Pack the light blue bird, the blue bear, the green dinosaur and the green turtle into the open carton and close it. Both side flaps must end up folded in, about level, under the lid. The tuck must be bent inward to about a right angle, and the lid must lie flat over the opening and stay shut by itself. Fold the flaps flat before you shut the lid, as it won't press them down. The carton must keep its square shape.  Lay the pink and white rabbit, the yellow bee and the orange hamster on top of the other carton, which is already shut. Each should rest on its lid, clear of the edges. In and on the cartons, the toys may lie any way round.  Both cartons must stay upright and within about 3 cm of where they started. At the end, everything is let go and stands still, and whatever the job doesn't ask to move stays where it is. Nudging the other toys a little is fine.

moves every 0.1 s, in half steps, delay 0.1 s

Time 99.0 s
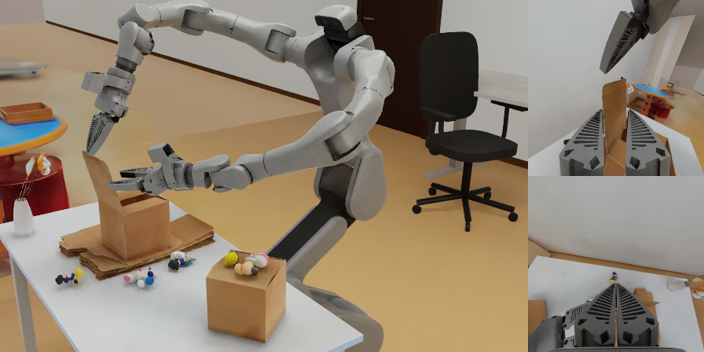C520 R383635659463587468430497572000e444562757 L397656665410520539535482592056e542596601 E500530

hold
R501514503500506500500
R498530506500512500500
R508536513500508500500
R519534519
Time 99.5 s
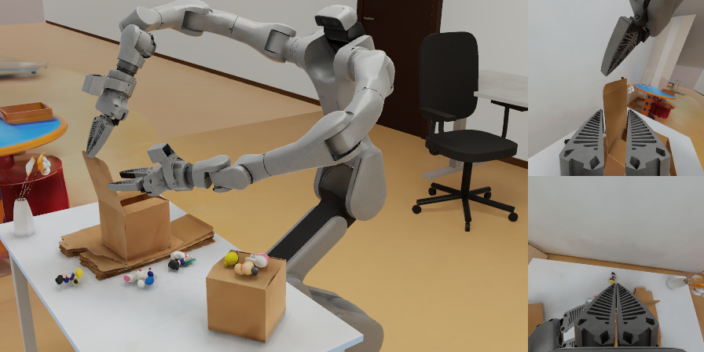C520 R383637660461587469433496575000e443563758 L396656664410520538535482592056e542596601 E500530

R529516528
R535504534
R538494534e509478549
R536492533e512474548
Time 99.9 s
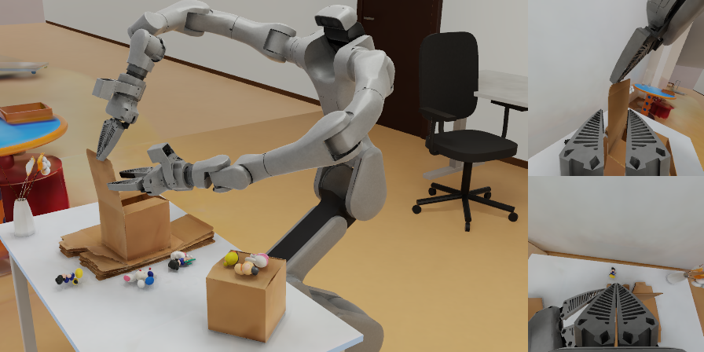C520 R390640666462587470434496575000e444564766 L396656664410520539535482592056e542596601 E500530

R535484527
R535490530
R529500528
R522502521e512482529
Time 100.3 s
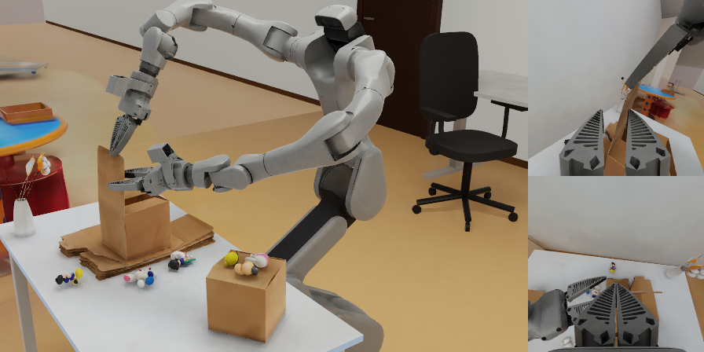C520 R397639672461587470433496575000e446561774 L396656664410520539535482592056e542596601 E500530

R518510516e510480521
R515504507
R508512503
R502520504
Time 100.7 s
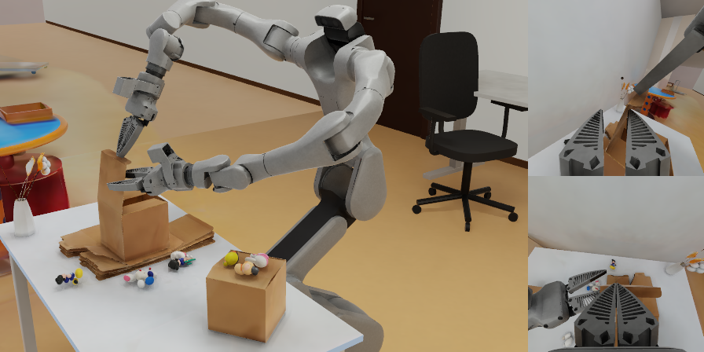C520 R400641675461587470434496575000e447559778 L397656664410520539536482592056e542596601 E500530

R501516503e503492502
R501510503e503490499
R498496496
R499496494
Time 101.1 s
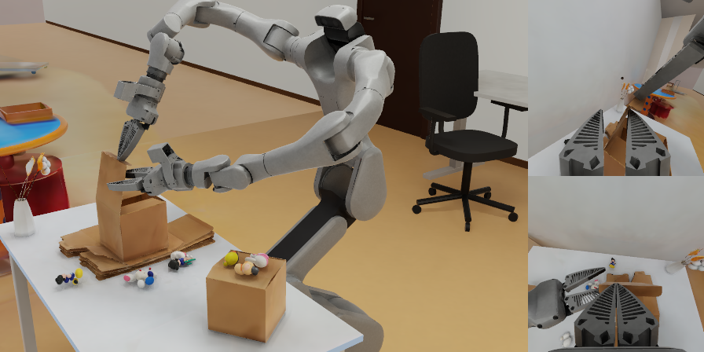C520 R400644676462587470434496575000e447559779 L396656664410520539535482592056e542596601 E500530

R499498497
hold
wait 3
R488486492500506500500 L532492487
R477474488500512500500 L562484474
